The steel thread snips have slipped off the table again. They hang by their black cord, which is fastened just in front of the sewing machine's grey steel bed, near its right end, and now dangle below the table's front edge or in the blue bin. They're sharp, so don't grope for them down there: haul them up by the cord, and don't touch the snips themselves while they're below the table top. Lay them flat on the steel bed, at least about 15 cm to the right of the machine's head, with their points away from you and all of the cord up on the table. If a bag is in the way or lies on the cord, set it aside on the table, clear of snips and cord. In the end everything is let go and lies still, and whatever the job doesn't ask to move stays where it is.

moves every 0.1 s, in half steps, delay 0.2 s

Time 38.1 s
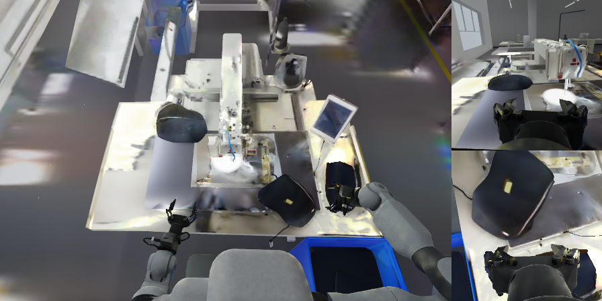C561 R616814356484596522514480597090e637694257 L452791345519526595598496481090e424771187

R510522507491486485500
R504510502496494494500
R504504502
hold
hold
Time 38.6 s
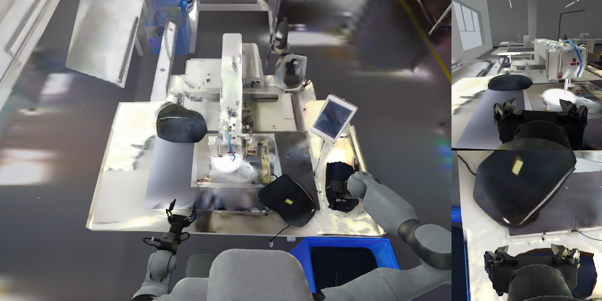C561 R618819357493599514503486599090e631688273 L452791345519526595598496481090e424771187

hold
R500514498496500500500
R496528496492502502500
R491556487484506503500
R489578483478508503500
R491576485484504501500
R492564494492500500500
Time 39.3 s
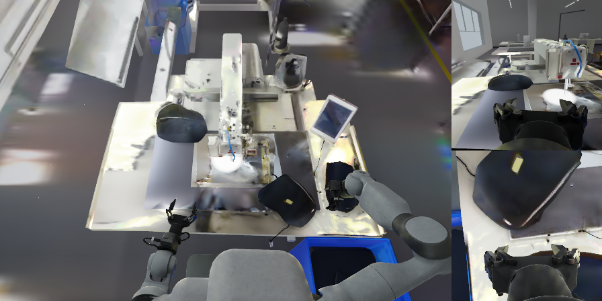C561 R617828356491599506508495600090e628691280 L452791345519526595598496481090e424771187

R482542497
R472528498
R458512502
R448506501
R438502503
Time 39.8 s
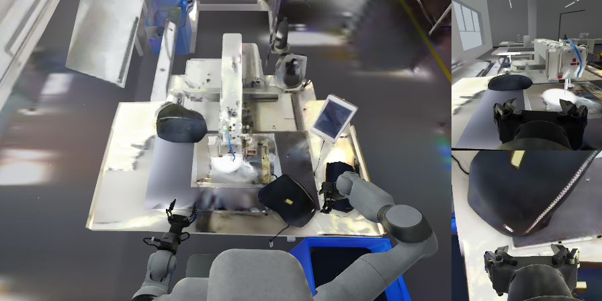C561 R612838356492600502508498600090e623696289 L452791345519526595598496481090e424771187

R432500504
R424500504
R418502504
R416502501
R416502499
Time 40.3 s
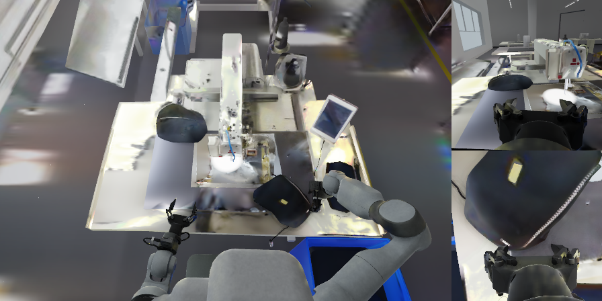C561 R597837358492600503509498600090e620695293 L452791345519526595598496481090e424771187

R414502501
R416504501
R416504501
R416502499
R416502499
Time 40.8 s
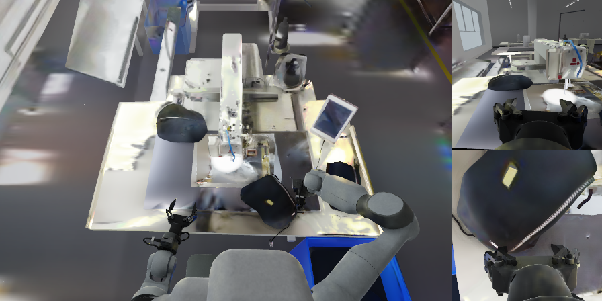C561 R579838359492600503509498600090e614696299 L452791345519526595598496481090e424771187

R416502501
R418502502
R416502501
R426504500e456496534
R436504499e456492530
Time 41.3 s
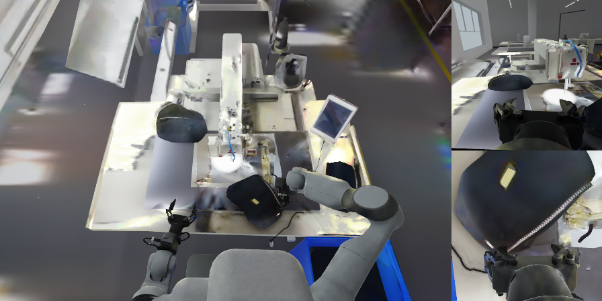C561 R561837361492600503509498600090e607697306 L452791345519526595598496481090e424771187

R460502498
R474498503
R488498501
R494500500e490492505
Re492492504
